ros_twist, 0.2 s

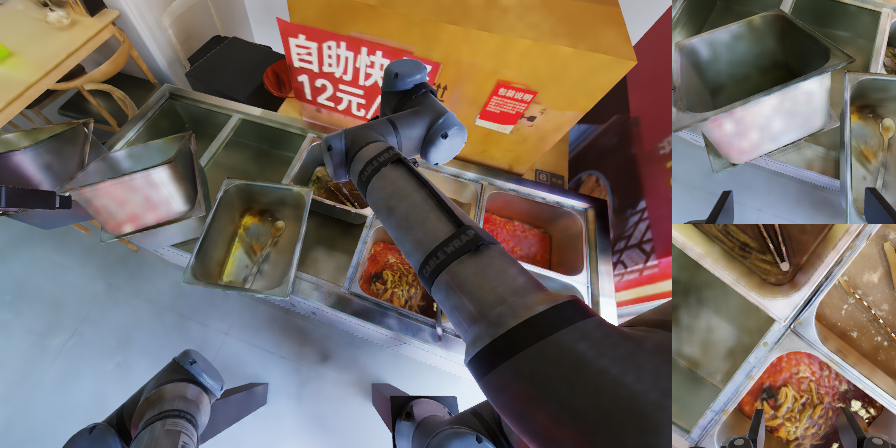R 561 -228 182, -13 -5 -99, 32 -95 0, 54. L 383 375 424, 45 -2 -89, -2 -100 1, 88. Camera 164 -104 788, 45 2 -90, 1 -100 -1

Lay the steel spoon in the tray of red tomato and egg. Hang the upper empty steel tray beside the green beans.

right_twist: {linear: {x: -0.059, y: 0.255, z: 0.038}, angular: {x: 0.00, y: 0.00, z: -0.56}}
right_gripper: {position: 0.049}
left_twist: {linear: {x: 0.104, y: 0.018, z: -0.019}, angular: {x: 0.19, y: 0.32, z: -0.87}}
left_gripper: {position: 0.074}
